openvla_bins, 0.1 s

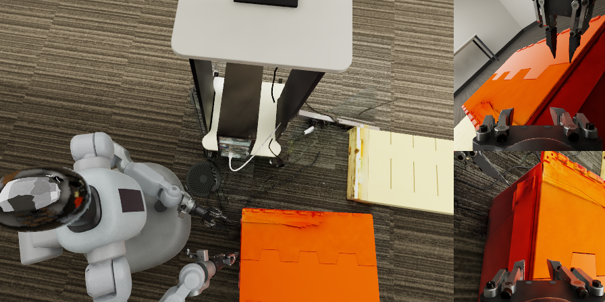R 36 470 1239, 56 1 83, 81 -21 -54, 31. L 1 349 1271, 87 48 13, -48 75 45, 50. Camera 1655, 0 -25 -97

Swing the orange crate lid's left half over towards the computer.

129 127 130 125 127 125 78 133 134 128 131 130 131 133
